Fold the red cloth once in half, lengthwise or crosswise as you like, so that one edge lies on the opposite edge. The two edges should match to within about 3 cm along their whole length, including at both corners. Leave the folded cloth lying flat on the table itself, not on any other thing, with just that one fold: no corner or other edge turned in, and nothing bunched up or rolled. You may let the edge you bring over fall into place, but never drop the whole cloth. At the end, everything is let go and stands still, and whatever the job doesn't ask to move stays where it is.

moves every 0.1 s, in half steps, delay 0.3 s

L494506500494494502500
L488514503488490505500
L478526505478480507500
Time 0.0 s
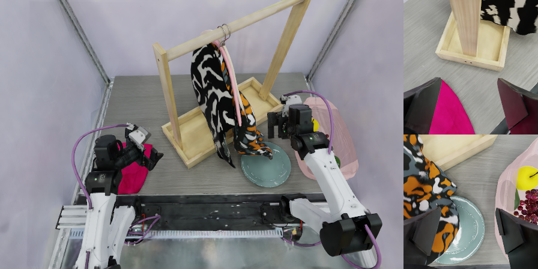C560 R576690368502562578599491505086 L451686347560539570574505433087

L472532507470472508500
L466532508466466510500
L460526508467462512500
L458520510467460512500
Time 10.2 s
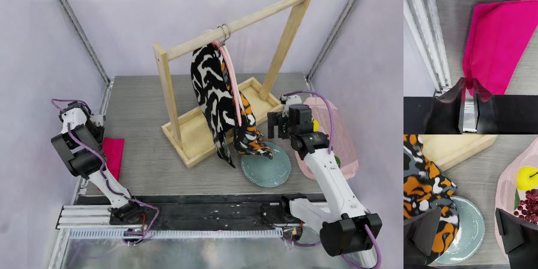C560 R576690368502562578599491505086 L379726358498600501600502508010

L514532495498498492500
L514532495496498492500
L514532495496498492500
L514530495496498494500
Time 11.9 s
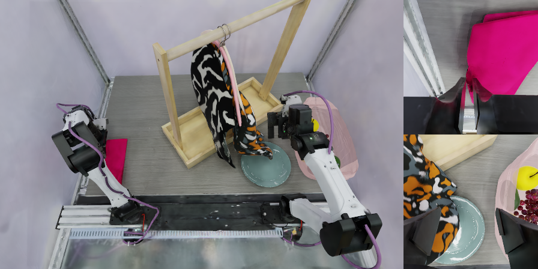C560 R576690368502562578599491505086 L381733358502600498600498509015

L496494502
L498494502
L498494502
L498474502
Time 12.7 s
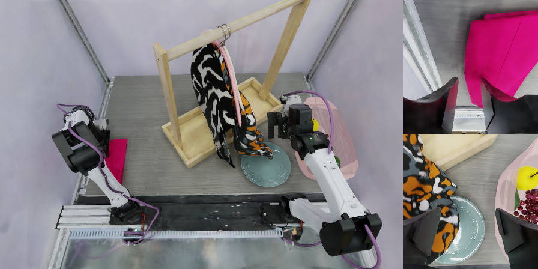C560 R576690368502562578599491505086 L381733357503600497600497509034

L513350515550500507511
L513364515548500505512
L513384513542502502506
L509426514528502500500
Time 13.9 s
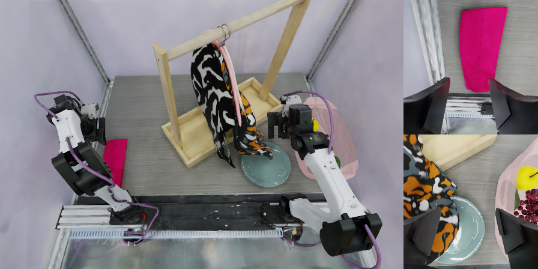C560 R576690368502562578599491505086 L385706359501597525600496509060

L498494502
hold
hold
hold
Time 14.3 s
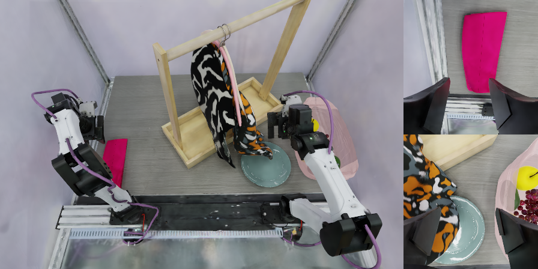C560 R576690368502562578599491505086 L384704360500596528600498509060

hold
hold
hold
hold
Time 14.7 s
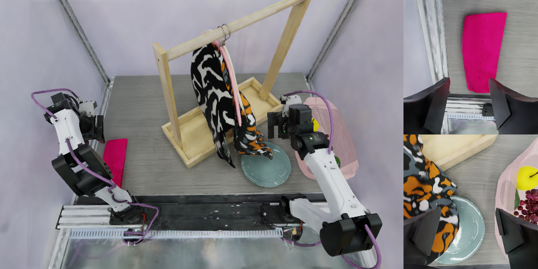C560 R576690368502562578599491505086 L384703360500596529600498509060

hold
hold
hold
hold
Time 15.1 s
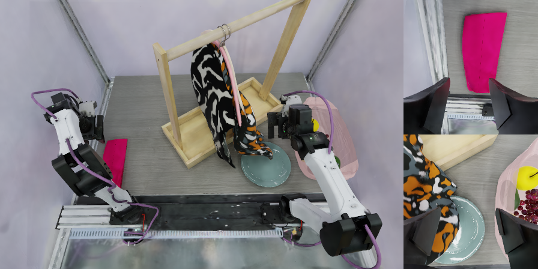C560 R576690368502562578599491505086 L384703360500596529600498509060

hold
hold
hold
hold
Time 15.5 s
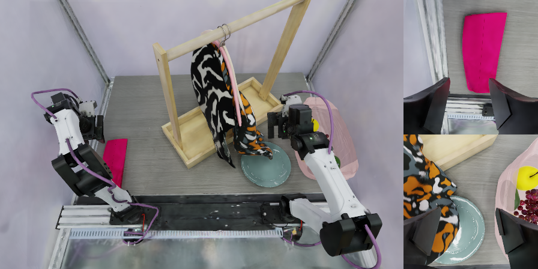C560 R576690368502562578599491505086 L384703360500596529600498509060

done
